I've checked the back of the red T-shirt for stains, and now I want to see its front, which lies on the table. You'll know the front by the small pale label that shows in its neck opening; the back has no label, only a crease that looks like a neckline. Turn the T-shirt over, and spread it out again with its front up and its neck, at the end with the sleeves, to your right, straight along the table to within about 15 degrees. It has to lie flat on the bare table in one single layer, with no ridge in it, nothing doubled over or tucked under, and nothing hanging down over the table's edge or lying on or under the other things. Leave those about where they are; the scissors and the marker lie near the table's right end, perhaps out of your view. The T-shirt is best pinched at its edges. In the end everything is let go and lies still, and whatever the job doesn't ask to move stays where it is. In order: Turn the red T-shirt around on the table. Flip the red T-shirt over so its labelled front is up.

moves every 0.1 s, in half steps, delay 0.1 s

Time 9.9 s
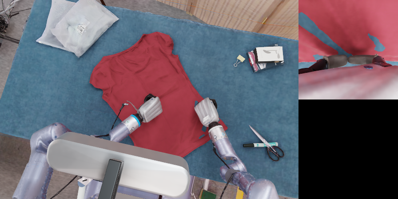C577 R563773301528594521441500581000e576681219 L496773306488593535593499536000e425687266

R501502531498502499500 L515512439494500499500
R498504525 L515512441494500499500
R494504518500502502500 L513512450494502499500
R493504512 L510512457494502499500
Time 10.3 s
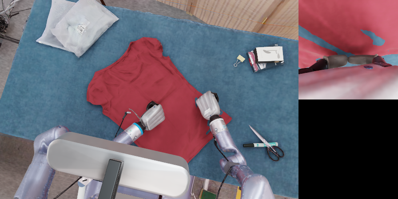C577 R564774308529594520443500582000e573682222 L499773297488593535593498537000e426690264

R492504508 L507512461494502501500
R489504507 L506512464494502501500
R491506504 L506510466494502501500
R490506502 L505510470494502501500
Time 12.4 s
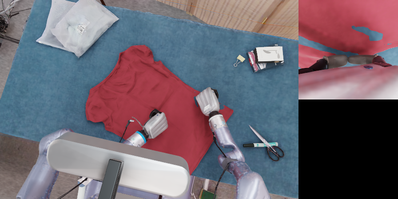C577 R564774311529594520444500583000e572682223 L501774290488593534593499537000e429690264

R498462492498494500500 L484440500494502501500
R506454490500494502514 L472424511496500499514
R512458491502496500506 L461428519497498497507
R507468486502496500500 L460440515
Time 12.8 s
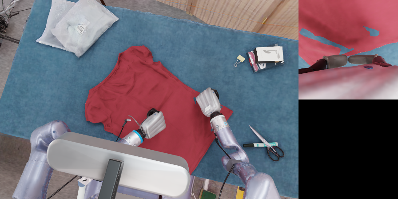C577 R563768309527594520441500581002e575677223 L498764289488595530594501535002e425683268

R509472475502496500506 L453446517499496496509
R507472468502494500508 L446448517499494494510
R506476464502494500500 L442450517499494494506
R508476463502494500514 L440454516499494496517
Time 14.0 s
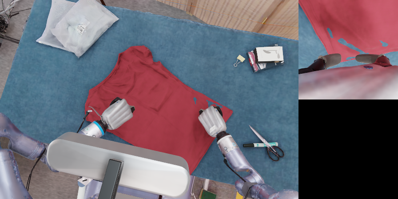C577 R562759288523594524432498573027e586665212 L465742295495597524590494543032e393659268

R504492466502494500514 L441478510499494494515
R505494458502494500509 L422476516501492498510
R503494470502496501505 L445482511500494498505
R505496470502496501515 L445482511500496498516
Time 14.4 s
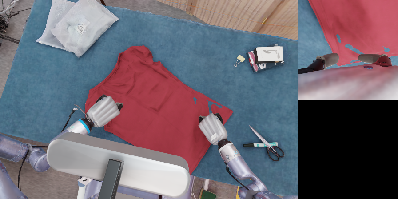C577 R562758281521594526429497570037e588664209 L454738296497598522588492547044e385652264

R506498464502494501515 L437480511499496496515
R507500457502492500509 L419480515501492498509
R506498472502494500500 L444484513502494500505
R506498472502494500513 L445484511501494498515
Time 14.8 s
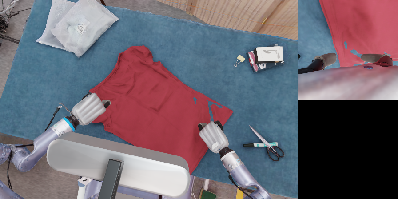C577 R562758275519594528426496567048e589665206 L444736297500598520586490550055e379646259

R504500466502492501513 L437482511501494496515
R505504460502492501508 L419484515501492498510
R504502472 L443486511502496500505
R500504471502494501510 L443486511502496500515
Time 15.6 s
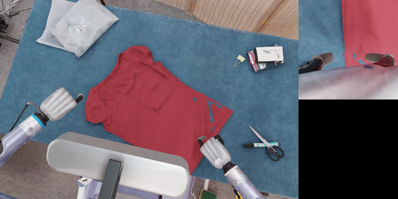C577 R562761261515594531420494559063e590668200 L418732301503598518581487557076e373638250

R500508475502498500505 L438490508501494496514
R501512469 L424490509501492498509
R501508477 L446490506501494498500
R502508483 L456492506501496498513
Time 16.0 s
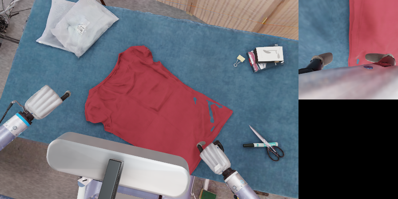C577 R561762256515594531419493558065e590669198 L407731302506598517578485561087e371638248

R501508487 L460494505501496498513
R501510487 L460496505502496500509
R502506489 L472498502
R502504491 L478496503
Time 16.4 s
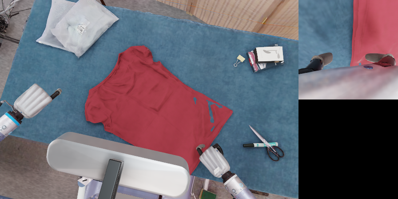C577 R561765254515594531419493559065e590672196 L399730303506598517576484563097e370639246

R503502493 L484496502501498498500
R503502495 L486496501
R503502495 L486498501
R503502495 L486498501
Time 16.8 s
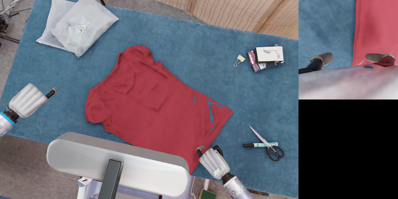C577 R561765252515594531419493559065e589672196 L396730303507598518575483564097e369639246

R503502495 L487498499500498498500
R503502497 L492496500
L496496501
L498496500
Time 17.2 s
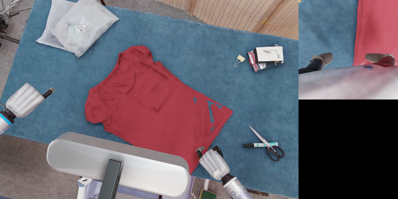C577 R561766252515594531419493558065e589673195 L394730303507598517574483565097e369640246

hold
hold
hold
hold
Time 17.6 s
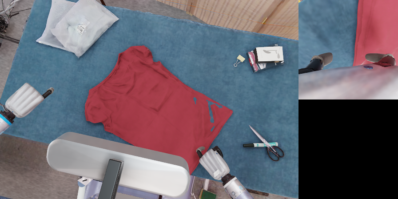C577 R561766252515594532419493558065e589673195 L393730303508598517574483565097e369640245

hold
R500504498
R497508497
R495512497
R498512499
R498512499
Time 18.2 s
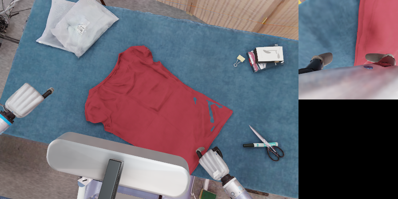C577 R561768251515594532419493559065e589675195 L393730303508598517574483565097e369640245

R498510500
R498510500
R498512500
R496512499
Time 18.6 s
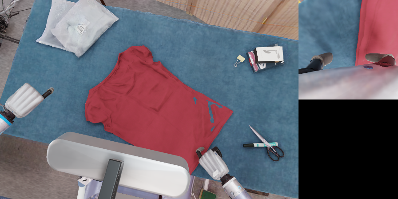C577 R561770251515594532419493559065e588677195 L393730303508598517574483565097e369640245

R496512499
R498512499
R498512499
R500500500
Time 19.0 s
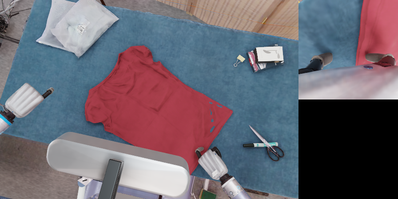C577 R561772251515593532419493559065e587679194 L393730303508598517574483565097e369640245

hold
R500500500
hold
R500500502502500500484
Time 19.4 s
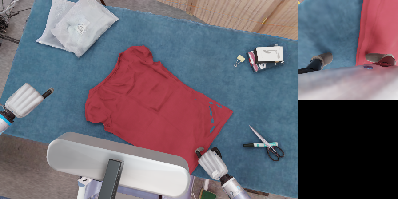C577 R561772251515594532420493559065e587679194 L393730303508598517574483565097e369640245

R500502502502500500484
R499504502500500500477
R498504500500500500486
R498506500500500500482
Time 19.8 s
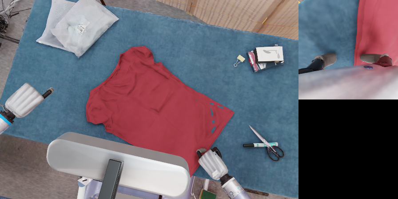C577 R561772251515594532419493559038e587680194 L393730303508598517574483565097e369640245

R499506502500500500488
R500508502500500500483
R500508500500500500489
R500506500500500500484
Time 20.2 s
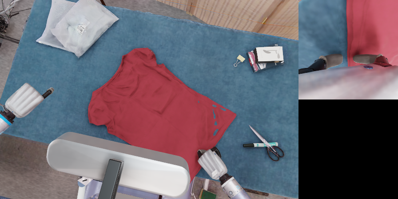C577 R561773252515594532419493559016e586681194 L393730303508598517574483565097e369640245

R500504500500500500489
hold
hold
hold
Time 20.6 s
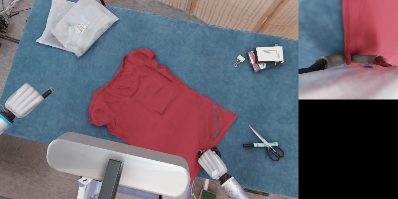C577 R561773252515593532419493559008e586681195 L393730303508598517574483565097e369640245

hold
R505472503500496500496
R510444506500492498496
R516416515499488496496
R516404517499488496496
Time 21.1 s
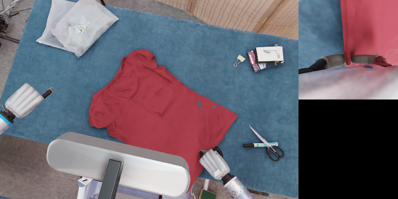C577 R562764252514594531417494555008e589671197 L393730303508598517574483565097e369640245

R519394520499486494496
R521392522498484492496
R522390524498486492496
R518388525500490492496
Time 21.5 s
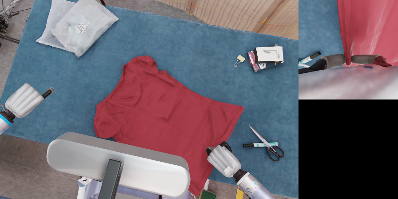C577 R565746255514594531413497549008e591652201 L393730303508598517574483565097e369640245

R518386523501494494496
R517386521
R519384520
R517384521
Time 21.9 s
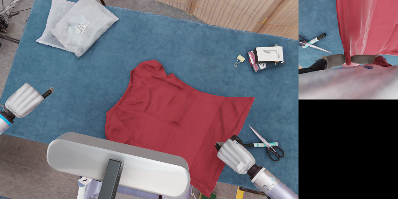C577 R569721260515594530411500546008e586630201 L393730303508598517574483565097e369640245

R517384521
R517384519
R516384517
R514382515
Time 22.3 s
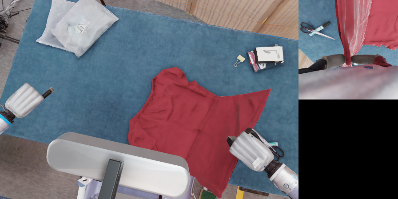C577 R572702263515594530411500546008e580616197 L393730303508598517574483565097e369640245

R511382512
R509382510
R503382505
R501382504
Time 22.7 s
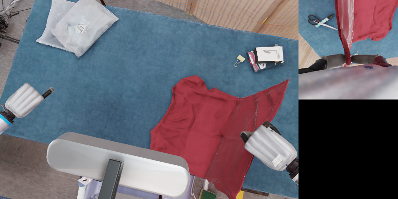C577 R575676264515594529412500547008e573606191 L393730303508598517574483565097e369640245

R500388502
R500392502
R500398500
R499402502
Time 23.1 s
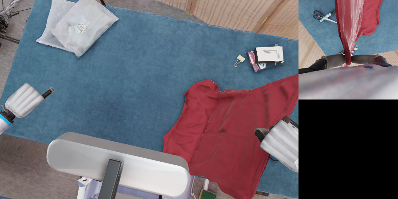C577 R576655264515594529412500547008e568602188 L393730303508598517574483565097e369640245

R496408501
R496410501
R496446501
R493480504
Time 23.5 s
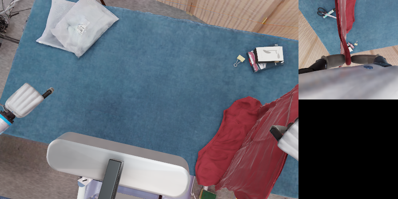C577 R577641264516594530412500547008e567602187 L393730303508598517574483565097e369640245

R494500501
R494498501
R496498501
R496496501
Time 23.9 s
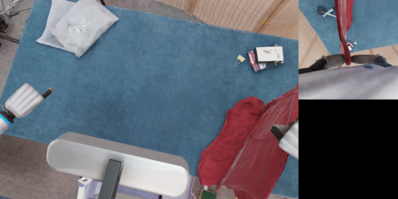C577 R576640264516594530411500546008e567602187 L393730303508598517574483565097e369640245

R496496501
hold
hold
hold
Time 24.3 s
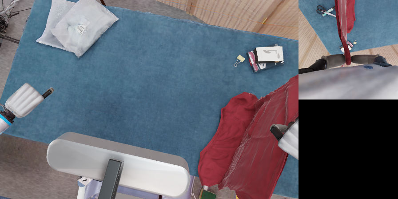C577 R576640264516594531411500546008e567602188 L393730303508598517574483565097e369640245

hold
hold
hold
R500482500
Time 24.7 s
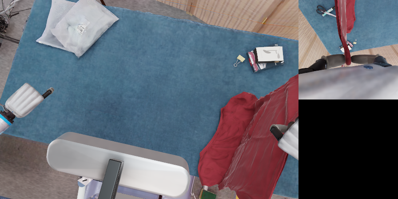C577 R576640264516594531411500546008e567602188 L393730303508598517574483565098e369640245

R500466500
R499458502
R499460502
R487466505
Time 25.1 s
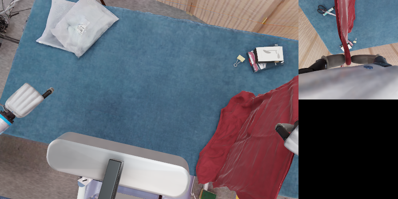C577 R576632264516594531411500546008e567602188 L393730303508598517574483565098e369640245

R475470508
R459480510
R448486514
R438498516
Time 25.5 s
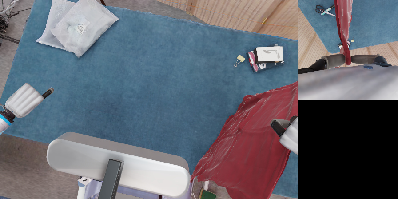C577 R569628266515594531411500545008e566600187 L393730303508598517574483565098e369640245

R435504521
R450506516
R453512517
R447524520
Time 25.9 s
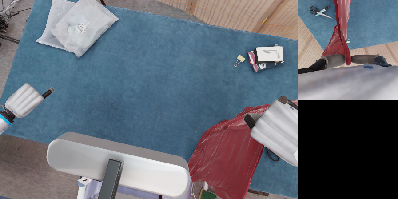C577 R556629270515594531411499545008e561598179 L393730303508598517574483565098e369640245

R439530522
R445538519497500497496
R446550517495498495496
R446554515492496494496
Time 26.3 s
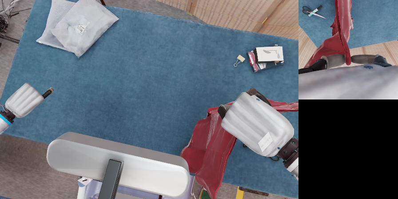C577 R545634274516593532411500545008e560597176 L393730303508598517574483565098e369640245

R466530512
R466528514499498496495
R459542518499500494495
R447550519496498493495
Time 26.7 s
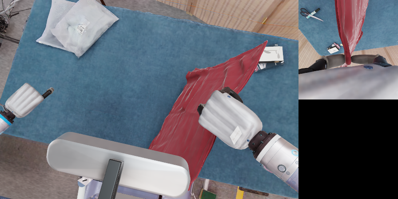C577 R535643277518594529410504543009e560597177 L393730303508598517574483565098e369640245

R468530514
R466530514499498496495
R457538518499498494495
R444550517496496493495
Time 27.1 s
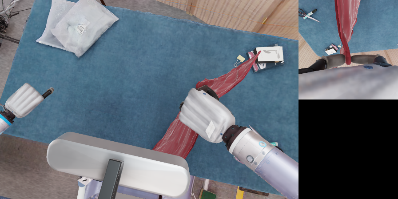C577 R528649279521594528410507542009e561597179 L393730303508598517574483565098e369640245

R466530512499498494495
R468532512499498494495
R459540518499496494495
R446552517496494493495
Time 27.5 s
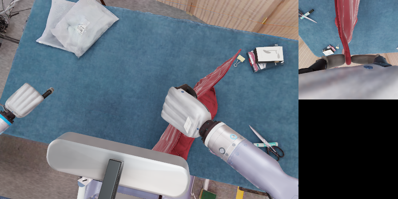C577 R519657282524593527409511540009e562598184 L393730303508598517574483565098e369640245

R466532512497498495495
R466532512499496494495
R458542516498496492495
R448554514496494491495
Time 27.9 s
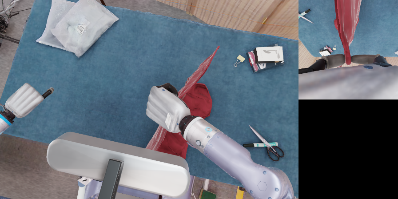C577 R509665285527593526409516537009e562598193 L393730303508598517574483565098e369640245

R467536510498496492495
R470536511498498492495
R462546515498498492495
R454552515498494490495
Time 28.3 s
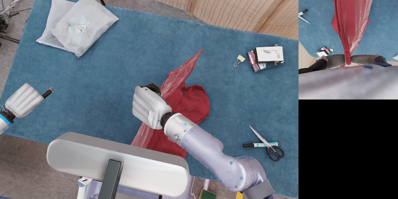C577 R502672287530592525409521535009e559599201 L393730303508598517574483565098e369640245

R469538509496496493495e465496537
R478530509498496492495e466496529
R477528507
R479528507499498494495
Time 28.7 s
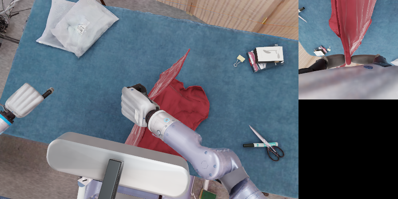C577 R495679289534591525409526532009e553599209 L393730303508598517574483565098e369640245

R483524506
R487520507499498496495
R491516506
R491512504499498496495
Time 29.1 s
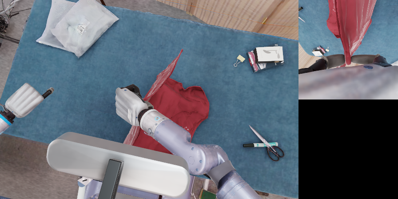C577 R491684290536590524409528530009e549599213 L393730303508598517574483565098e369640245

R493512504e479498509
R493514504
R492514502496502499495
R497510503
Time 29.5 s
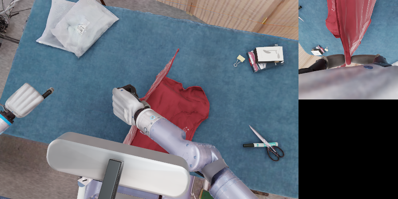C577 R490686290537590524409530529009e547599215 L393730303508598517574483565098e369640245

R500504502
R504504501
R504502501
R504502501
R504502501
R502502501
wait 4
R485526506
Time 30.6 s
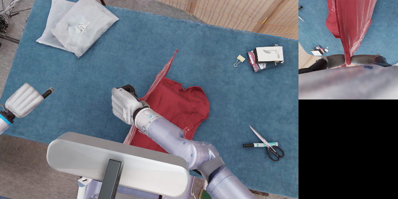C577 R489687290538590523409531529009e546600217 L393730303508598517574483565098e369640245

R469552509502498500495
R468554503
R466552504498496500495
R461554509
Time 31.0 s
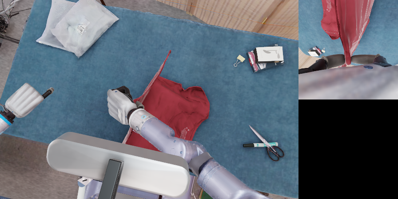C577 R484695292538589525409531528009e544605224 L393730303508598517574483565098e369640245

R461556507
R458554506500496498495
R456556506
R455562500
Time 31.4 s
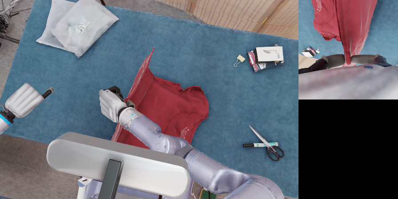C577 R476708294538589525409532526009e539613234 L393730303508598517574483565098e369640245

R449552510500496498495
R446552508499496494495
R444550505499496494495
R465532500
